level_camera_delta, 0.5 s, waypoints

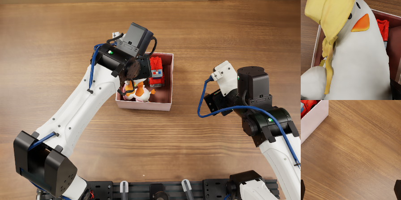R 211 697 265, -14 76 63, 84 -24 48, 94. L -48 704 325, 7 92 38, 98 -12 12, 63. Camera 896, 0 95 31, 100 0 0

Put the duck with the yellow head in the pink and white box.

R499500500500500500501 L526564515501518500493
